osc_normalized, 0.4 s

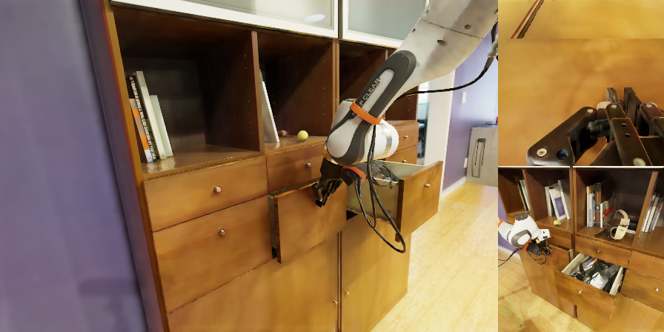R 599 98 158, 36 5 -93, -19 98 -2, 14. Camera -10 614 474, 90 -39 -22, -41 -91 -8

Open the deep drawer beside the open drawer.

[-0.329, -0.063, -0.003, -0.018, 0.098, -0.002, 1.00]
